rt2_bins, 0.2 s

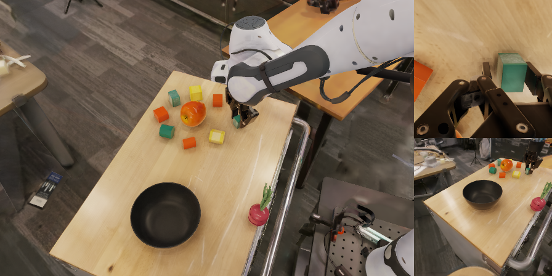R 520 -258 20, 0 1 -100, -81 59 0, 44. Camera 371 396 817, 22 -56 -80, -93 -36 0

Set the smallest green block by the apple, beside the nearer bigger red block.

0 128 128 128 128 129 127 247
